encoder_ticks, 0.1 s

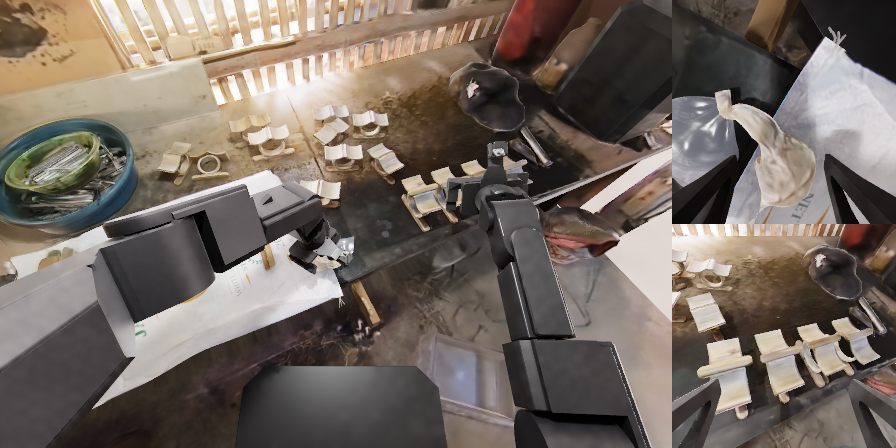R joints -7 8 -1 -87 1 1 35, 614 -276 224, 85 -10 -52, -2 -99 16, 99. L joints 43 -5 -76 40 -33 -61 7, 511 57 37, -13 -17 -98, -81 59 0, 66. Torso joints 60. Base. Camera 218 24 726, 50 -1 -87, 0 -100 1
1974,2142,2036,1062,2060,2060,2446,99,2539,1987,1186,2504,1670,1358,2132,66,60,0,0,2048

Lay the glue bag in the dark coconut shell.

1974,2142,2036,1062,2060,2060,2446,99,2539,1994,1180,2487,1663,1372,2145,67,60,0,0,2048
